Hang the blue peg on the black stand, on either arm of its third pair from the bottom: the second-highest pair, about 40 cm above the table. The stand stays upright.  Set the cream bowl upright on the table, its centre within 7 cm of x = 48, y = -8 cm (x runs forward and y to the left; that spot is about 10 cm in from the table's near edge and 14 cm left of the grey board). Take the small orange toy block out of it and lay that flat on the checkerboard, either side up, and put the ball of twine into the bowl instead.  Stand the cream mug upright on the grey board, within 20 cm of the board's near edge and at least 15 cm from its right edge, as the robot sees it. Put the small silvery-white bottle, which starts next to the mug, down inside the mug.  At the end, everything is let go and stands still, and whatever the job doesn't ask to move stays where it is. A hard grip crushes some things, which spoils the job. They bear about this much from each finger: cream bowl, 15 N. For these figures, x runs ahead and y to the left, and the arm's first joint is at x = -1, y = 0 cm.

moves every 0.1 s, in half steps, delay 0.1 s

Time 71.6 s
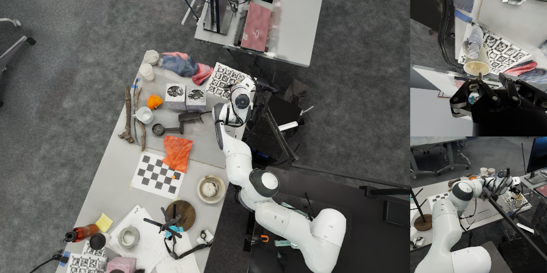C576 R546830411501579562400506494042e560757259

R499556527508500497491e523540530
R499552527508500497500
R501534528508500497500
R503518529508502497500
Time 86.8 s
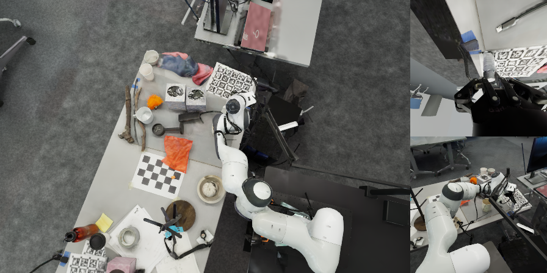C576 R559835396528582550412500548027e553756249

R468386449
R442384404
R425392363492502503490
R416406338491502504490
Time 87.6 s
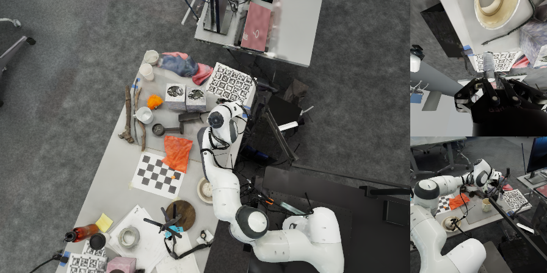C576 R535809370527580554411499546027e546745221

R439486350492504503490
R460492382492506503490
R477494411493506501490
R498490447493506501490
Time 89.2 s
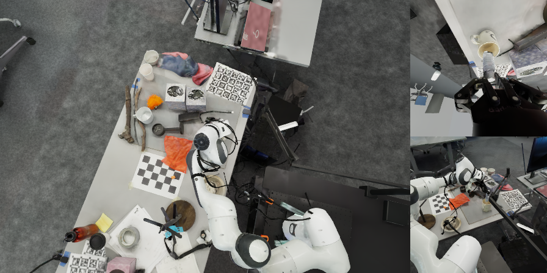C576 R525806348528582550413500548027e546741203

R501504503
R501502503
R501502503
R500502504
R500502504
R500502504
R498502504
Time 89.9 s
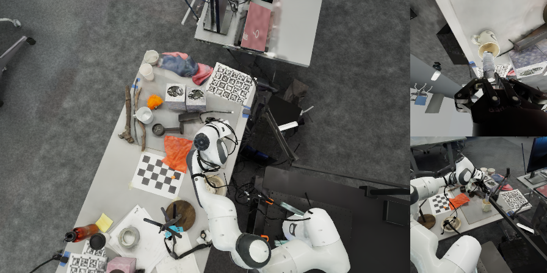C576 R525806347528582550412500548027e546741203

R500502504
R497522505
R495540506
R493566505
R492582511
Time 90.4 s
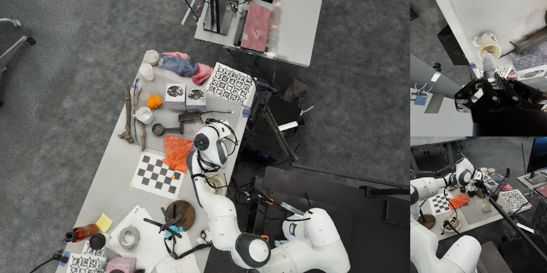C576 R525810347528583549412502548027e546742203

R492594516
R492600519507502504490
R492588520509504505490
R491572522509504505490
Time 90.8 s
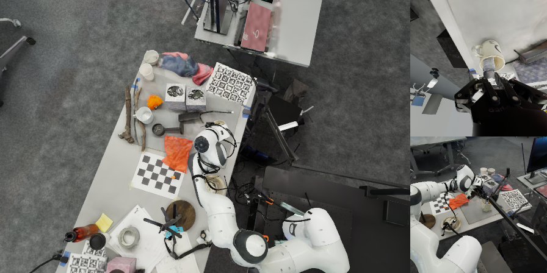C576 R525825345529583548411504546026e545746204

R491554522509504505490
R489542521508504506490
R489528521508506506490
R490518519508506506490
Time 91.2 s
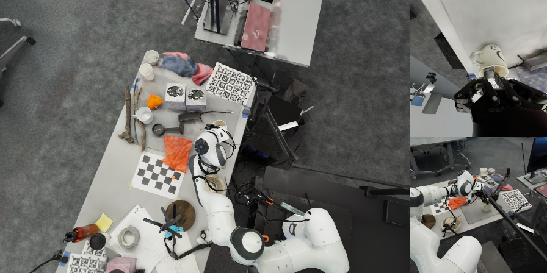C576 R525831346529583548411505546026e545749205

R490510519508506506490e499516511
R490508519508504506490e499514511
R492508519508504506490
R493508517506504505490
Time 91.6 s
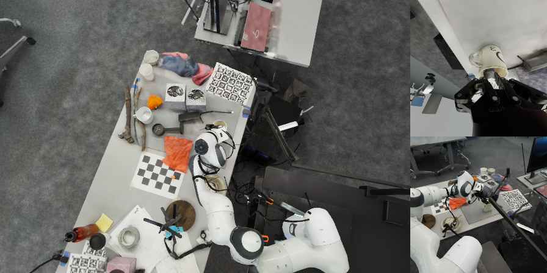C576 R525832346529582549411503546026e545750206

R494506515504504505490
R496504512503504504490
R496502507
R498502504
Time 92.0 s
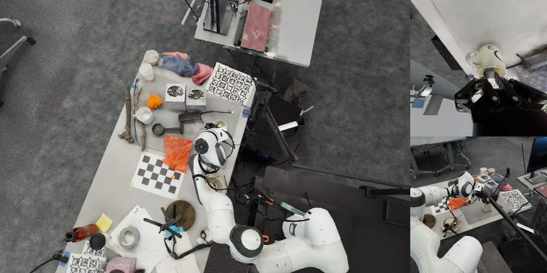C576 R524832348528582550412501548026e545751207

hold
hold
hold
hold
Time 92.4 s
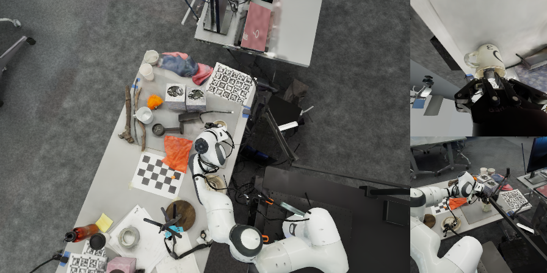C576 R524833348528582550412500548026e544752207

hold
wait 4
R501496498500500500514
R501498498500500500514
R502498496500500500514
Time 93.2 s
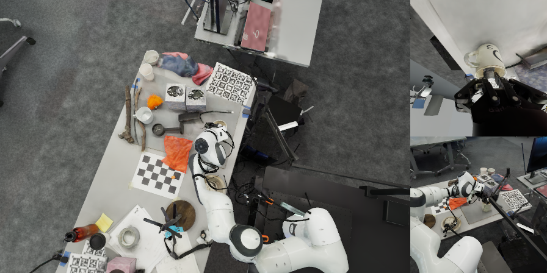C576 R524832349528582550412500548033e544752207

R502500496500500500507
R502502496
R502502496
R504484497
R504466497
R502442492
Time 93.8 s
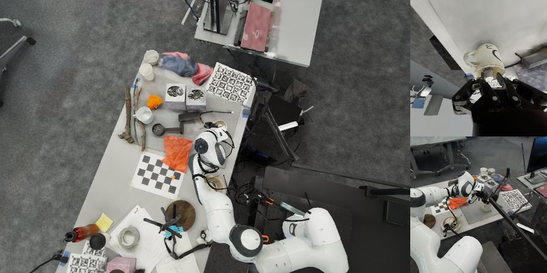C576 R524831349527582551412500548040e545751206

R500424487
R497414471
R494406461494498499500
R496422460492498498500
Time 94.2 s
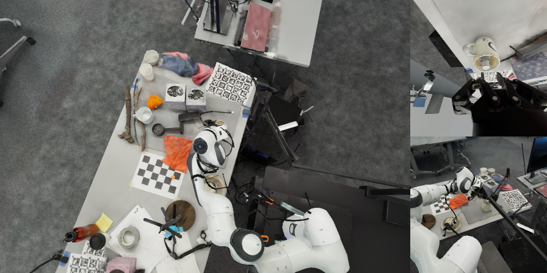C576 R522819349527580553413497549040e545749203

R500438462490498497500
R508466472488498496500
R512484481489498494500
R515496488491498495500
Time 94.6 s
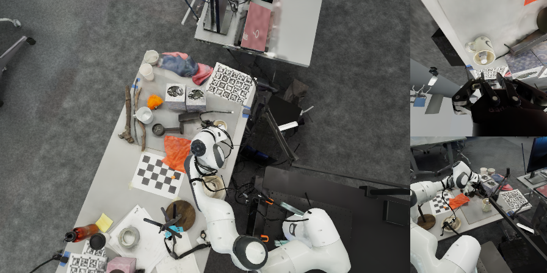C576 R520811345526581553413496548040e546745200

R515498490492498494500
R512498490492498494500
R510498489491498495500
R506498489493498496500
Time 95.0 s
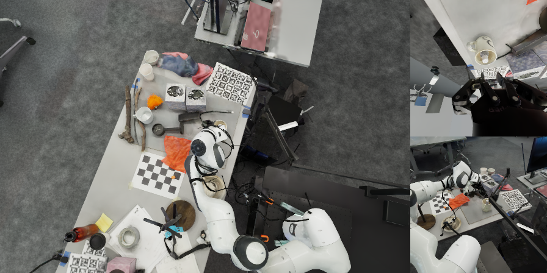C576 R521811345528580552413499549040e546744200

R502500492494498499500
R499502493
R499504497
R500504500
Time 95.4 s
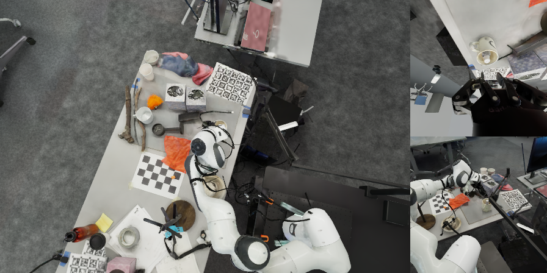C576 R522811343528582550412501548040e547742200

R499504502
R500502504
R500502504
R502500505
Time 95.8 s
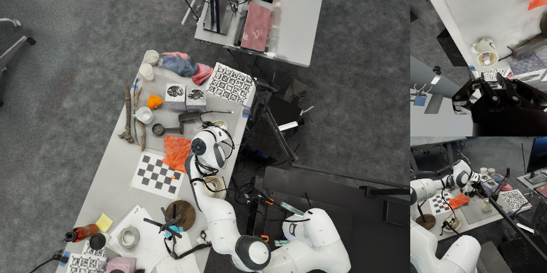C576 R522811343528582550412501548040e547742200

R501500507
R501498507
R499498506
R498498504
R498498504
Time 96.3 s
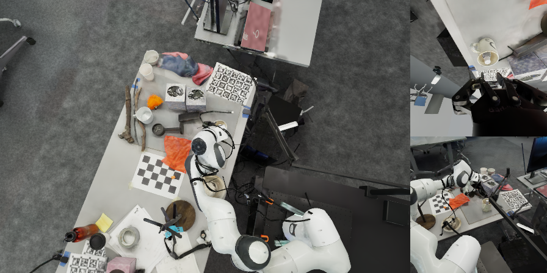C576 R522811343528582550412501548040e547742200

R496498503
R496498503
R496498503
R496498503
R498500504
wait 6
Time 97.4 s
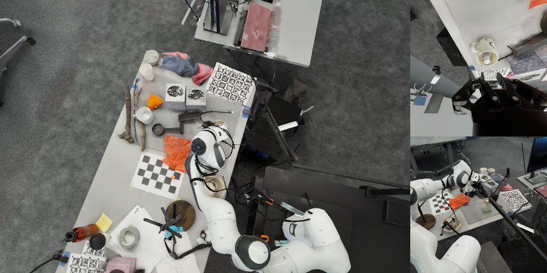C576 R522811344528582550412501548040e547742200

done
